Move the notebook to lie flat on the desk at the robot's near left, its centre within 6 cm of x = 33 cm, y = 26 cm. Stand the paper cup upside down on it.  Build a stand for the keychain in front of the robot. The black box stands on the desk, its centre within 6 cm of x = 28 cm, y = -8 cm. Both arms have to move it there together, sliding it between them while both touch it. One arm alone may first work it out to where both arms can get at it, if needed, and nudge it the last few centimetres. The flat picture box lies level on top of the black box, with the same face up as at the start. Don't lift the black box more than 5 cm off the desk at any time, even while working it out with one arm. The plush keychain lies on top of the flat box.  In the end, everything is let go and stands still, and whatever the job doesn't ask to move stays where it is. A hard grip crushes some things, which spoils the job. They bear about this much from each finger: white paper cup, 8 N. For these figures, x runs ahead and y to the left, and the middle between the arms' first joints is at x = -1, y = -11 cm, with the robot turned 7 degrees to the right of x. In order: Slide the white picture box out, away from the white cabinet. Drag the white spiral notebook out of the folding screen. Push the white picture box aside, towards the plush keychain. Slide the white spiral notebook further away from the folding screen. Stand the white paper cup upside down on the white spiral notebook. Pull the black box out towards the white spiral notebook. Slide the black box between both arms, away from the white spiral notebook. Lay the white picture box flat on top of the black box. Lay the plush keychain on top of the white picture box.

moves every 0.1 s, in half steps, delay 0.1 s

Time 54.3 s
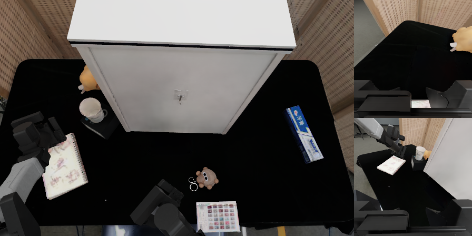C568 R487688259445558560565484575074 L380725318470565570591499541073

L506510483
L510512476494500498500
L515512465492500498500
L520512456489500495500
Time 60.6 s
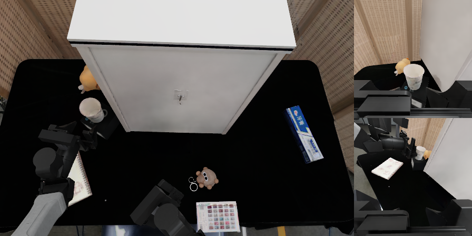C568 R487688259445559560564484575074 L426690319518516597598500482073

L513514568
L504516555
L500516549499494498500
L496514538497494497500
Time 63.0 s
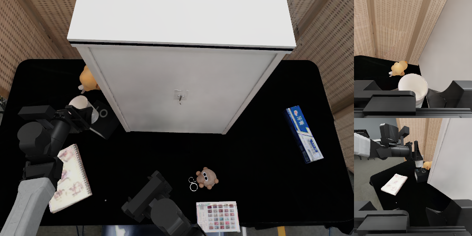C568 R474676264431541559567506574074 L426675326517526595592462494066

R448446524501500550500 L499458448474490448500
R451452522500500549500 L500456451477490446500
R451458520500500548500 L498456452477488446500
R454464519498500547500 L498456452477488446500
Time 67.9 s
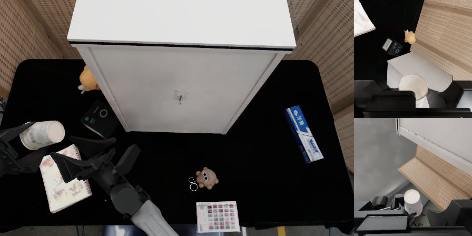C568 R429639288442448563518567572074 L419639293527550583469423556067

R470468538504508491500
R473480534503508490500
R478492529500506492500
R481498524500504492500
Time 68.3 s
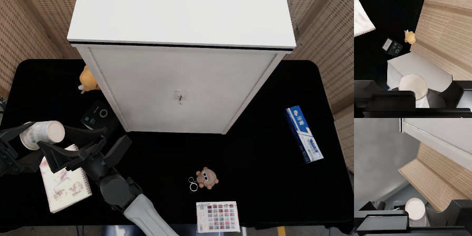C568 R425634292442448563522565573074 L419639293527550583469423556067

R489498518500504494495
R495496513501504496495
R498492508502502499495
R500488506504502499495
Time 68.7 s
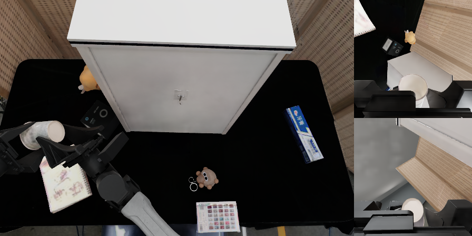C568 R423635293441451564524565572068 L419640293526550582469423556067

R500488506504502501495
R500486506504502501495
R502488507502502501495
R503494505502502501495
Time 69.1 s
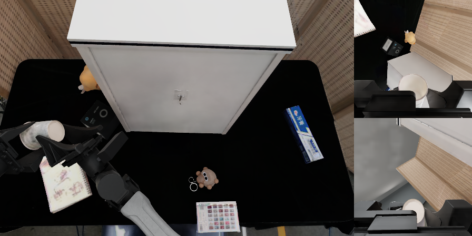C568 R423634294442450564524565572059 L419639294526550583469423556067

R503494503502502501495
R502494501502502501495
R502494501502500501495
R502494501502500501509
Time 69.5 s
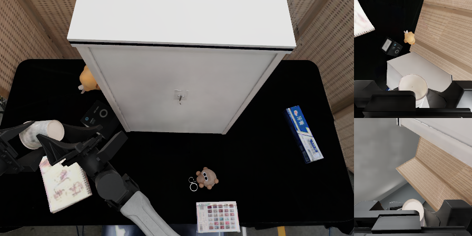C568 R423634294442450564524565572056 L419639294526550583469423556067

R502496501
R501496498
R501496498
R501496498
R502496499
R502496499
R502496499
hold
R501496498
R502496499 L501502498499500498514
L501502498499500498507
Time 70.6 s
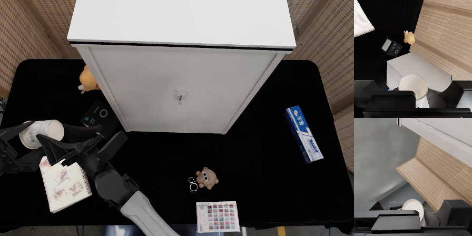C568 R423634294442450564525564573057 L418639294526550583469423556068

L501502498498500499505
hold
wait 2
L494488482
L489476464
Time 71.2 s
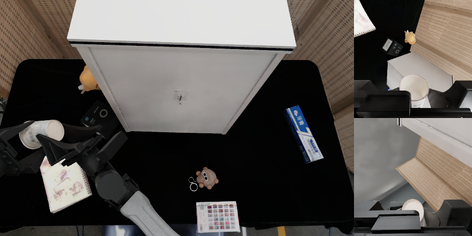C568 R423634294442450564525564573057 L419640293526550582469424557073

L483462440
L480444425
L492446436507504504500
R509530504498500491500 L509464471508514517500
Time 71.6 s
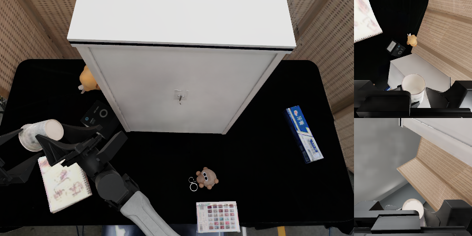C568 R423633294442449563524564573057 L413636285524552582466426557073

R518558509500498484500 L518486509507520531500
R522584510501498473500 L517500529506524541500
R525584508504496468500 L508508541506522547500
R521564499510494468500 L498514539507520551500
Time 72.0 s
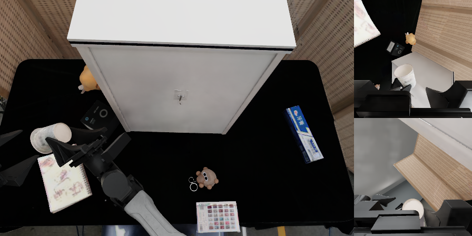C568 R425648296436458565531563571057 L416635287526554580483421559073

R512546485512492468500 L493512535507518553500
R502534476514492469500 L493508533508518556500
R497534472515492467500 L493506533508518556500
R492538473513492464500 L494508531508520556500
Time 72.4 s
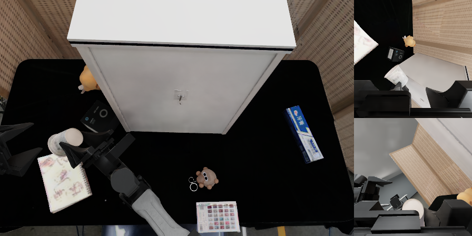C568 R426658295429466562538555575057 L417638292522558578507419558073

R488550474510492461500 L492510531506520555500
R484558473507492458500 L492510531506520555500
R482560475505492458500 L492510529506520555500
R477560469505492458500 L493510527507520553500
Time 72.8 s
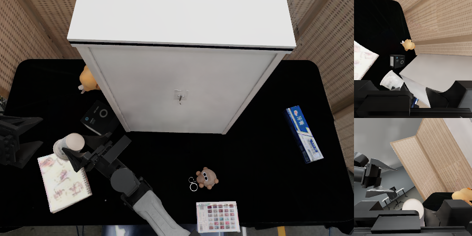C568 R425666294423475559545544577057 L418640296517562577533423554073

R472558464505490458500 L492508529507520553500
R469556459505490458500 L492508529507520553500
R469556461505490458500 L492508531509520554500
R468552463505492458500 L492508531509520554500
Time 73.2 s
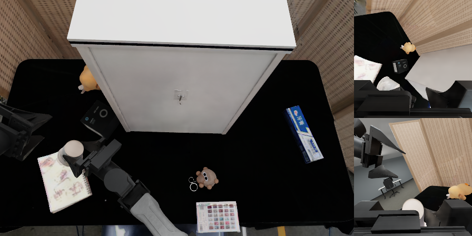C568 R421676290418489556550534580057 L420643299512564576556433549073

R466548464507492458500 L491504533511520554500
R463546466506492460500 L492500539511520554500
R462554465507492458500 L491496543513520555500
R460570465505494458500 L490494545515522555500
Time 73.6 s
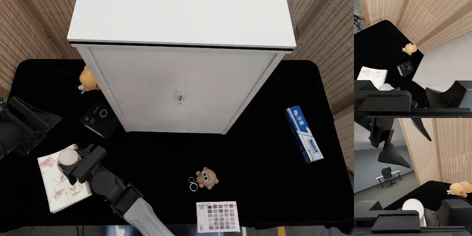C568 R416680285415500552551522583057 L421646302506567574575448541073

R457588466501494455500 L490494545515522555500
R454608463500496451500 L490494547515522555500
R456616464499496450500 L491494549515520553500
R472598472496498460500 L490488545514514541500
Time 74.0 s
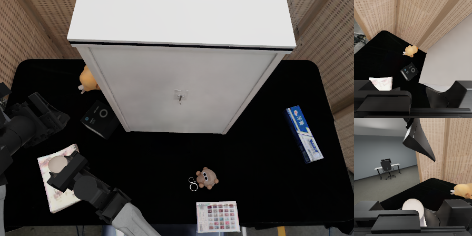C568 R408686280414512550551510585057 L423649305501568574590467529073

R475586475496500466500 L489488543515512537500
R480572482497500470500 L489488541514510533500
R477562486500500475500 L492488539515510531500
R478560482498500477500 L496492538512508526500
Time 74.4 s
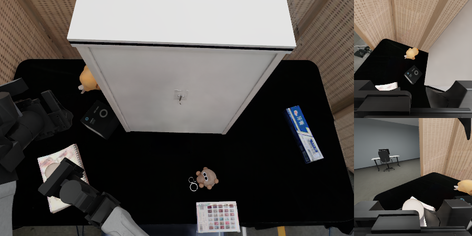C568 R403693277416521550551504586057 L423649308496565575595480522073

R484556481497500479500 L495494534511506521500
R491550485496500483500 L495500534510506519500
R501544490498500485500 L497502534508506519500
R502538494497500489500 L499504535507506520500
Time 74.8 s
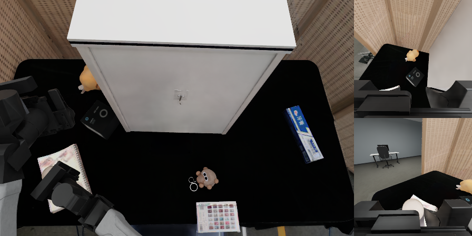C568 R401696275417525550551502586057 L423649310494564577597487519073

R501534496497500489500 L503506538507506520500
R502534494496498491500 L503504536509506521500
R502534494496498491500 L501502535510506519500
R502532494498498491500 L498498531509504515500
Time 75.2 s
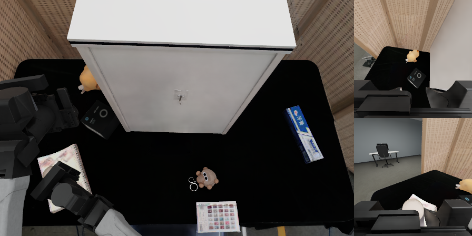C568 R402697275417526550552501586057 L424652312492564577599495515073

R500524494498498493500 L495494526508502510500
R499512496 L494494523509500506500
R497498497 L496490522509500504500
R496488499 L497490520509500504500
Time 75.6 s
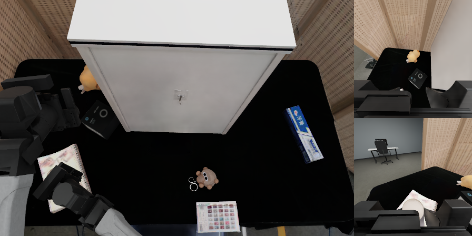C568 R402702275418531549551500586057 L424652313491564577599498514073

R496486499 L497490520509500504500
R498492499 L497492518507500504500
R498494499 L501498513
R498494499 L502502507
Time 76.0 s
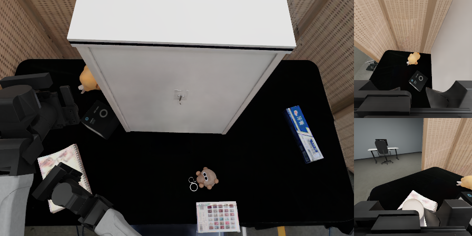C568 R402701275418530549551500586057 L423651315490560579599499514073

R500494500
R500494500
R500494500 L499504498
R499494502
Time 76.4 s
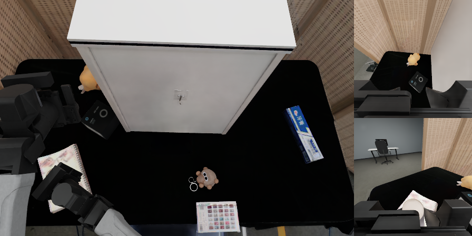C568 R402701274418530549551500586057 L424651316490560579599499513073

R499494502
R500496500
hold
hold
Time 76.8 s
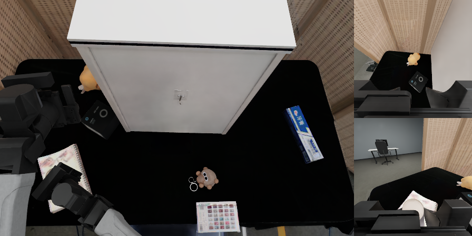C568 R402700275418529549551500586057 L424651316490560579599500513073

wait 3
R500514500
R500530500
R500542500
R502554499
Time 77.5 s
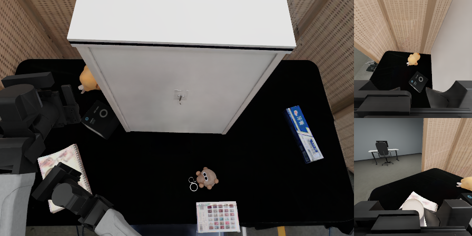C568 R401700275417527549551500586057 L424651316490560579599500513073

R502558499
R500560500
R500558500
R500554500
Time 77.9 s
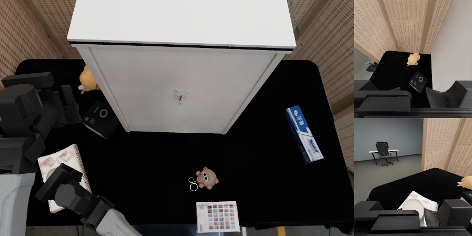C568 R401703275417527549551500586057 L424651316490560579599500513073

R502548499
R502544499
R502542499497500495517
R502542499497500495517
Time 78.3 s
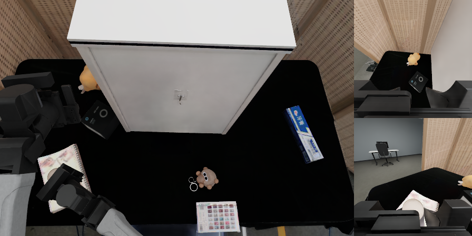C568 R401704275417526549551500586060 L424651316490560579599500513073

R502542499495500495510
R503544497495500495500
R505546497496500493500
R505542497496502493500
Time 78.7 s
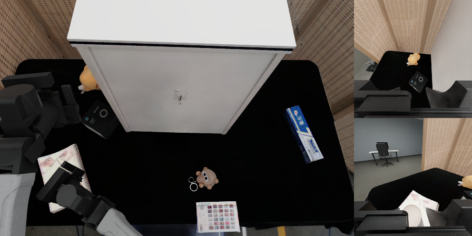C568 R401706275417526549551500586074 L424651316490560579599500513073

R505530497497502495500
R512508493
R520488489
R534470480
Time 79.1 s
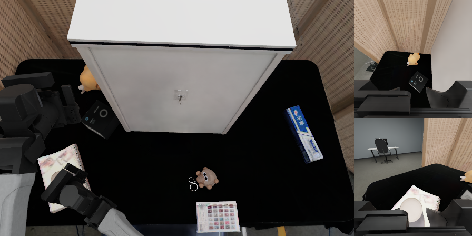C568 R403715273419532548551500586074 L424651316490560579599500513073

R541434476502500507500
R546390475509500515500
R543360476513500522500
R554372491511502520495
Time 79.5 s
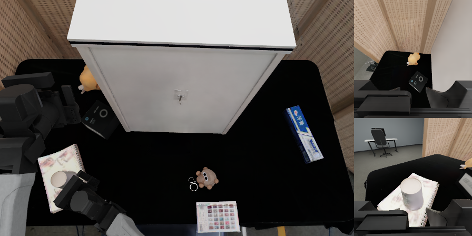C568 R414718267421539547551500586074 L424651316490560579599500513073

R564400506510504517495
R562426516507506512500
R573446523506508510500 L502512509498498499500
R579448529504508507500 L502526517494498498500
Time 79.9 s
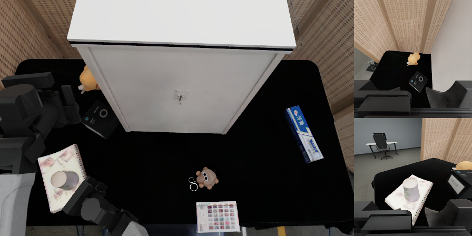C568 R424713265421537549553500585069 L424651316490560579599500513073

R573442527504506507500 L503534521494496498500
R572434527506506510495 L503544528490496497500
R572430525508506510495 L503546530488494497500
R567436520506506508495 L503540530491494496500
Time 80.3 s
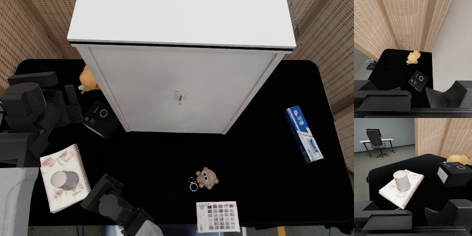C568 R438714267424540552557501582060 L424657318490565575599500514073

R569442520507506506500 L503534530491492496500
R573446523507506506500 L503526528493492496500
R571452521505506503500 L503518528495490497500
R575452522505506503495 L503524528493490496500
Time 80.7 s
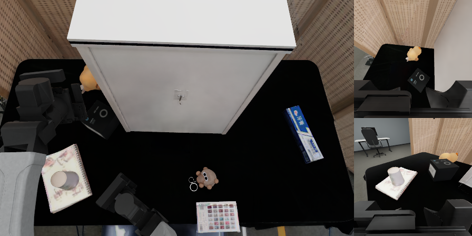C568 R450714268428543554560501580063 L424664321489570571599499516073

R577452520505506503495 L503532528490490497500
R572456517505504503495 L502532525490492497500
R576458518505504503495 L502536523488490497500
R578462518505502503495 L503536521488490497500
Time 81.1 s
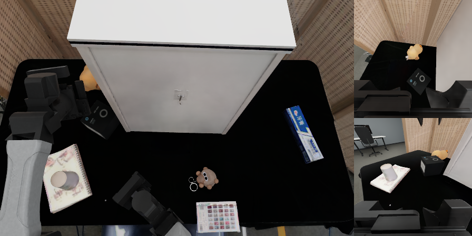C568 R462713270431545557564501577050 L424670324488574566598499518073

R573464515506502502500 L502530523491490496500
R546460514507500504500 L504538524490492497500
R516458508509498504500 L504544526490492497500
R501460504509496506500 L505552530492492498500
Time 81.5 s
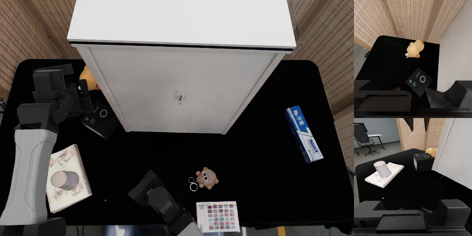C568 R472713272433546558566501575051 L424676327488579561598499521073

R501462504507496506500 L508556533494492498500
R500462506507498506500 L512554534499494498500
R498458506509498506500 L514550541504496499500
R498464506507498504500 L515544545508496500500
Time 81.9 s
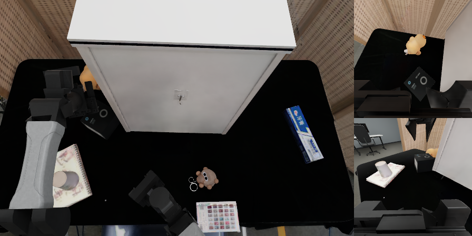C568 R472712271431544558565501576051 L425685330488582556598500522073

R501478504 L515544545508496500500
R501494502 L514542543508496500500
R503502503 L510532534506496500500
R503502503 L508526531506494500500
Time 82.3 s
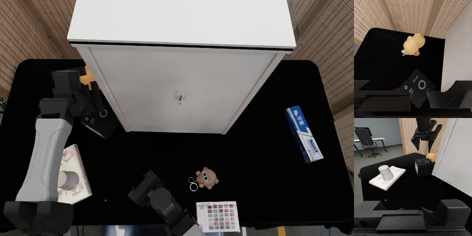C568 R471708271430542558564500577051 L427691333488582556598499522073

R503502503 L508520531506494500500
L510522532506496500500
L513522530506496500500
L513518530508496500500
